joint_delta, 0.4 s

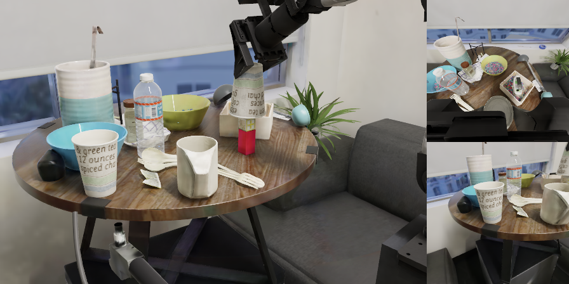R joints -5 97 81 -17 1 0, 481 -42 195, 83 -8 -55, -10 -100 0, 62. Camera -195 672 405, 70 -62 -36, -67 -74 0

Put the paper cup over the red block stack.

R501523399636503496498
